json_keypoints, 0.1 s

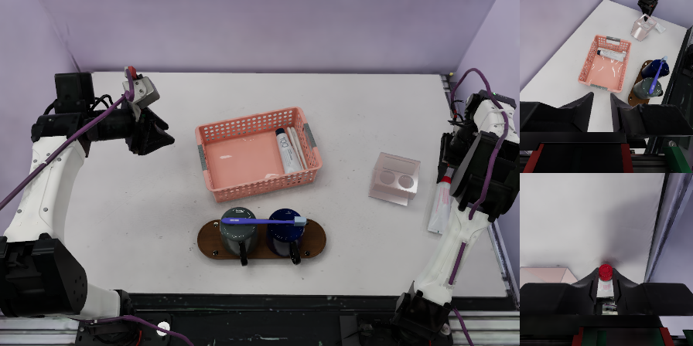R 375 -479 22, -3 1 -100, -30 -95 -1, 28. L 351 203 265, 43 -80 -41, -88 -47 0, 33. Camera -167 0 952, 52 1 -86, 0 -100 -1
{"right": {"points": [377.8, -480.6, 142.0, 381.8, -456.2, 22.2, 367.3, -501.5, 22.0]}, "left": {"points": [299.3, 299.5, 314.3, 327.7, 190.7, 264.5, 374.8, 216.1, 264.7]}}

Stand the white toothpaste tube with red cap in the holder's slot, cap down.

{"right": {"points": [377.9, -480.3, 142.0, 386.6, -440.8, 22.2, 362.5, -516.9, 22.0]}, "left": {"points": [299.2, 299.3, 314.4, 327.5, 190.6, 264.6, 374.7, 216.0, 264.7]}}
